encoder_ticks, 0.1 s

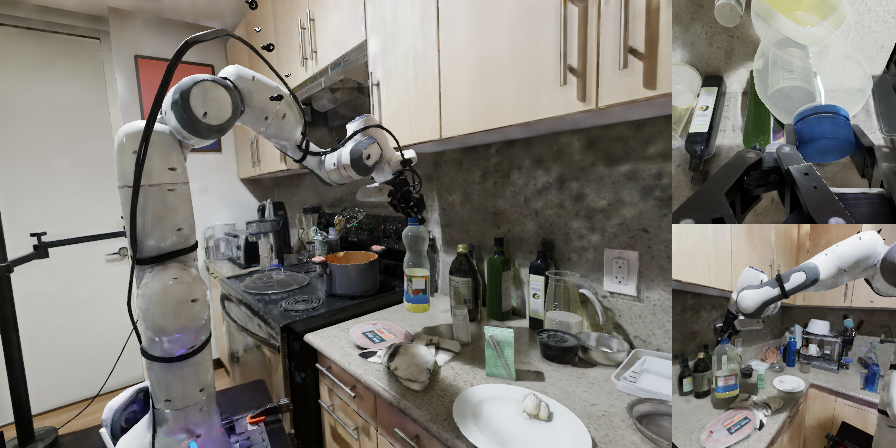R joints 5 -2 8 -116 -7 148 11, 663 138 302, 56 5 -83, -9 100 0, 42. Camera 32 -665 411, 41 90 -11, 90 -42 -6
2103,2029,2136,723,1964,3732,2175,42

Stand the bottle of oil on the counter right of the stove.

2109,2106,2140,796,1932,3759,2194,2
